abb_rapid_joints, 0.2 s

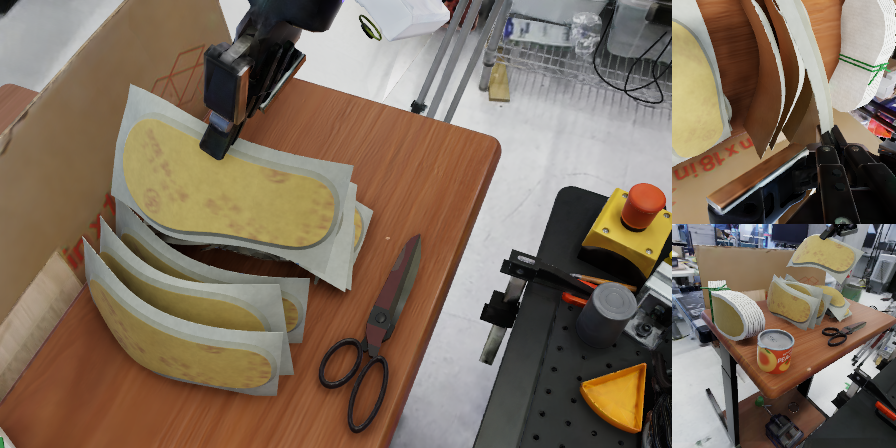R joints 40 16 -53 -120 62 121 -46, 609 18 223, 26 56 -79, -2 82 57, 5. Camera 363 353 670, 23 -54 -81, -92 -40 0
MoveAbsJ [40.1,16.4,-52.9,-119.6,62.0,121.5,-46.4], vmax, fine, tool0;
g_MoveTo 5.1;

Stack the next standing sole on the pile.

MoveAbsJ [31.5,22.8,-51.3,-113.9,65.8,112.0,-50.9], vmax, fine, tool0;
g_MoveTo 0.2;
